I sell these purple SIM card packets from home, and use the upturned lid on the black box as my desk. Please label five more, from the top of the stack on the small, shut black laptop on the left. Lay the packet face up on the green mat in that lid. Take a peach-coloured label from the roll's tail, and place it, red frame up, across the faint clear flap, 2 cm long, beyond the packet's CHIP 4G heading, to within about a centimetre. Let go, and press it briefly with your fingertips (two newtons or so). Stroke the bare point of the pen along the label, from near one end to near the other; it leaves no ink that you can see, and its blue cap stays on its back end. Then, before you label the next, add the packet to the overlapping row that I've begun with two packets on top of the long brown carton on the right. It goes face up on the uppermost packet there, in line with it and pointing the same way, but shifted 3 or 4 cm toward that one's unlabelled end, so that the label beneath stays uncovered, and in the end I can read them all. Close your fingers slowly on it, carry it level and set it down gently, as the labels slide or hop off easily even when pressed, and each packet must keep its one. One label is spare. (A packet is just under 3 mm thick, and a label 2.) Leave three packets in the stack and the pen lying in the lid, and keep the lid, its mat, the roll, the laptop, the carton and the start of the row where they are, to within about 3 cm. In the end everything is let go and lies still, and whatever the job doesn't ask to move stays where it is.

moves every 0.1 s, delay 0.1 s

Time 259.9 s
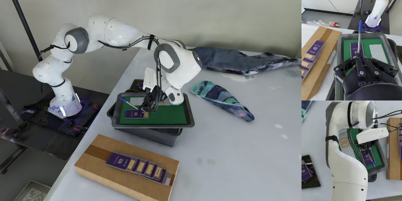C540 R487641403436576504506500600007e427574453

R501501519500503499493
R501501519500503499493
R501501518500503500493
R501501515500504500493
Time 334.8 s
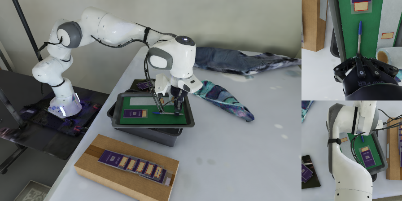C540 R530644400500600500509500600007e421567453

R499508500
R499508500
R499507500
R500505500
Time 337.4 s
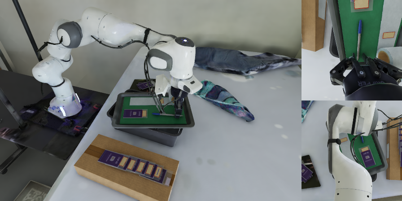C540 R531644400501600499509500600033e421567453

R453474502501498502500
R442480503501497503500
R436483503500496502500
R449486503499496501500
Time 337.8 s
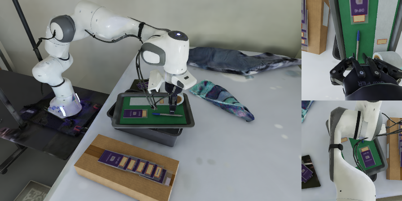C540 R523639401501600501509499600033e415560455

R449489503498495501535
R448491503498495501535
R443493502498494501533
R453492500498495500524
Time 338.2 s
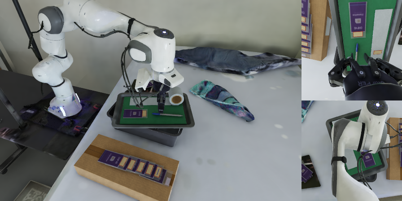C540 R512638402500600502507498600044e406553457

R452494500497495500514
R450496500497495500505
R445499501497495500500
R456498500498496500500
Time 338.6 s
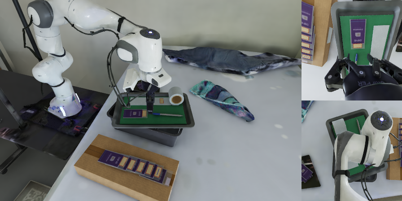C540 R498638403500600502504498600068e395547460

R456498500498496500500
R459499499498496500500
R462499498497496500500
R472502497497496500500
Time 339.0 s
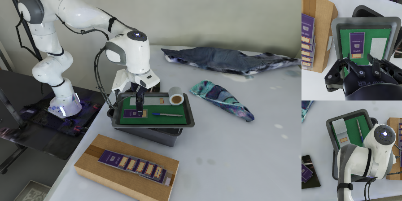C540 R488641404500600502503498600068e387544462

R481504496497497500500
R488504495497497500500
R492504494497497500500
R494501493497497500500
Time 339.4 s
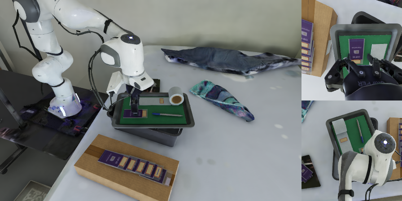C540 R483644405500600502502498600068e383542463

R495499492498497500500
R495497492498497500500
R496496492498497500500
R496496492498497500500
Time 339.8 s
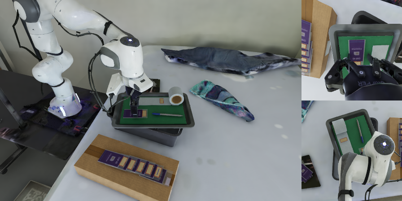C540 R483646405500600502502498600068e383542463

R497495492498498500500
R497495492498498500500
R497495492498498501500
R497495492498498501500
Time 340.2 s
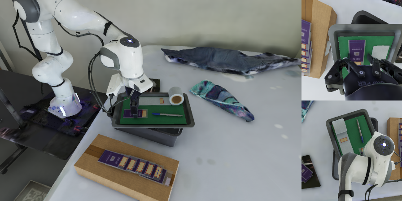C540 R483646405500600502502498600068e383542463

R497495492498498501500
R497496492498498500500
R498496494
R499498496
R500501499
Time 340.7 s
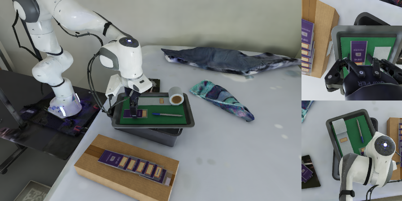C540 R482646404500600501500499600068e383542463

R501504500
R501506501
R500508501
R500509501
R500509501
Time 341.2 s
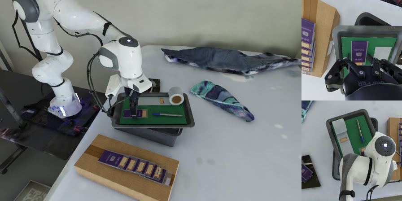C540 R482646403500600500500500600068e383542463

R501507501
R501506501
R501506501
R501506501
R501505501
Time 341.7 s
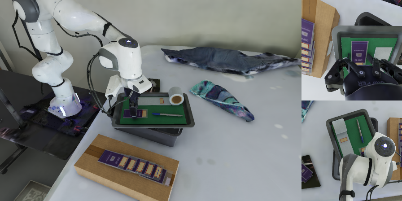C540 R481647403501600500500500600068e383542463

R501504500
R501502500
hold
hold
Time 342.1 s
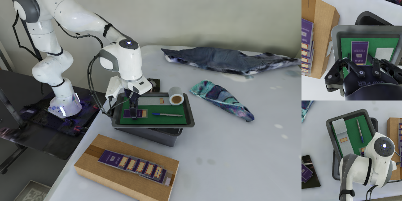C540 R481648403500600500500500600068e384543463

hold
R501500501500500500495
R501500501500500500495
hold
R500501502
R500501502500500501495
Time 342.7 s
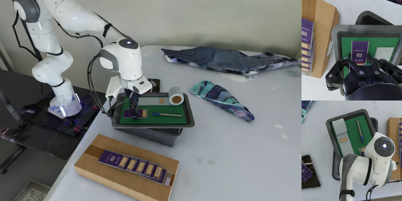C540 R482648403501600500500500600062e384543463

R500501502500500501495
R500501502
R499502501
R499502501501500501489
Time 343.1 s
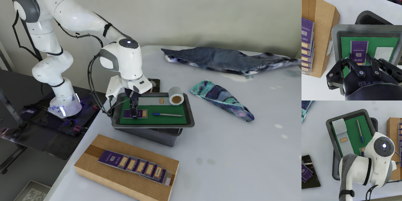C540 R482647403501600499500501600057e384542463

R499502501501500501489
R499502501501500501490
R499502500501500501490
R499502500501500501490
R499502500
R499499500
R499496500
R499490500
R499485500
R499477500
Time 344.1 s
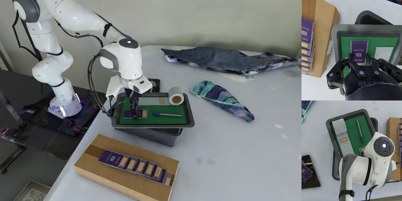C540 R482647403501600499500501600056e383542463

R499470500
R494470491500502500490
R488471482500504500490
R480475470500507499490
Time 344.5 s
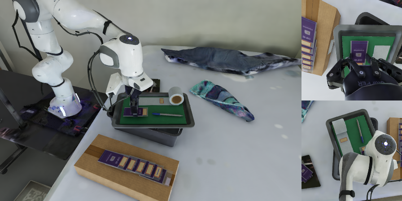C540 R482643403501600500500500600056e383542463

R475478460500509499490
R476481462500508499490
R475484462500509499490
R476486462500509499490
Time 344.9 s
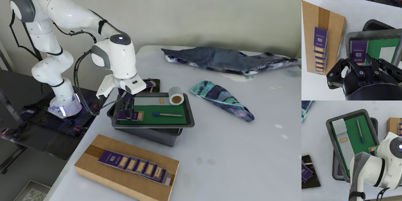C540 R477640392502600499508501600056e381542462

R477487462501509498490
R477489460501509498490
R478490458501510497490
R481492459501509497490
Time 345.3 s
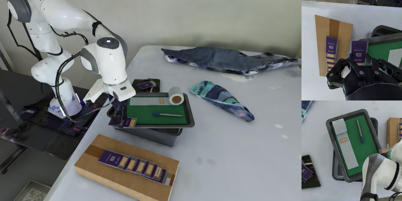C540 R469639381503600498518502598056e380542460

R483497458501509497490
R486501457501508496490
R488504458501508496490
R489509457500507496490
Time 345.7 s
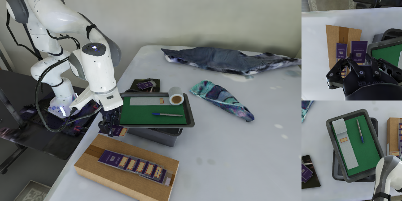C540 R462639371503600498526502597056e380543458

R489514457500507496490
R492513462500506496490
R493514465500505496490
R495513469500503496490
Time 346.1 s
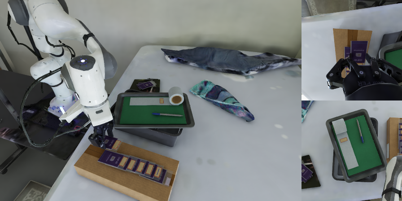C540 R457645360504600497532501595056e384544454

R498508476500502496490
R501507483500501496490
R504506488500501497490
R506505492500501497490
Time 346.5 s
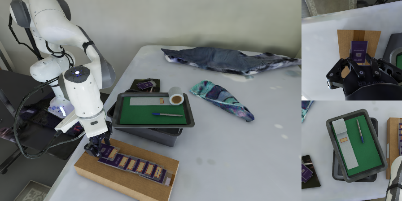C540 R454651354504600497535501594056e387546451

R506504493500500497490
R506502494500500496490
R505500494500500496490
R505498495500501496490
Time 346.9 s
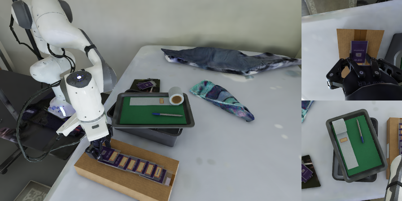C540 R454654353504600497535501594056e389547450

R504497495500501496490
R504496495500501496490
R504496495500501496490
R503496495500500496490
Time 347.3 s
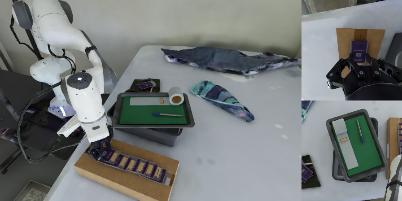C540 R455655353504600497535501594056e390548449

R503496495500500497490
R503496496500500497490
R503496496500501497490
R503495496500501496490
R503495495500501496490
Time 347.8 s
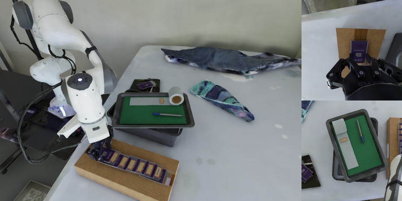C540 R455655353504600498535501594056e390548449

R502498496500500497490
R501500497
R501503499
R502505499
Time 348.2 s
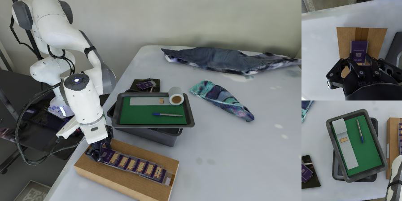C540 R455655352507600497535500594056e390548449

R502506500
R501507500
R501505500
R501503501
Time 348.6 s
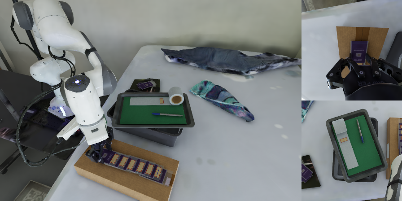C540 R455656352507600497535500594056e390548448

R501502501
hold
hold
hold
hold
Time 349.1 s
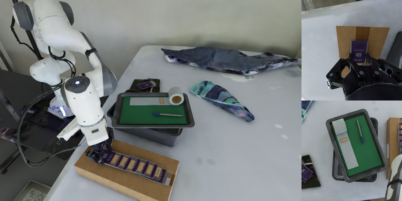C540 R455657351507600497535500594056e391548448

hold
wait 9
R500500501500500500514
R500500500500500500506
R500499500500500500514
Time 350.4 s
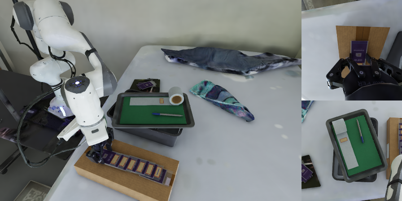C540 R455657352507600497535500594060e391548448

R500497499500500500505
R500491497499501500507
R500486496
R500478496
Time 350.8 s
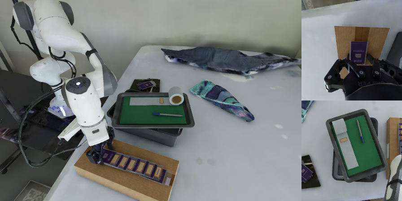C540 R455658352507600498535500594069e391548448

R500470496
R492460500500501501518
R483453504501501503518
R471441508502501506516
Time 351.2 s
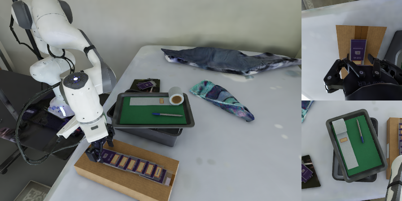C540 R456653352509600497535499594077e388547450

R461432510502501508506
R459433510502502508500
R461437510501503508500
R470457506501503507500
